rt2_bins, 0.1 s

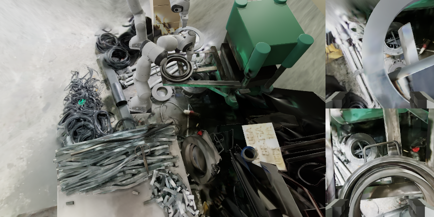R 431 -21 254, -1 4 -100, -4 -100 -4, 69. L 430 401 257, -3 2 -100, 1 -100 -2, 69. Camera 105 -1332 1781, 3 45 -89, 100 -7 0

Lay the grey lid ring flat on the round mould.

0 130 136 126 129 128 127 26 131 128 126 128 128 128 26
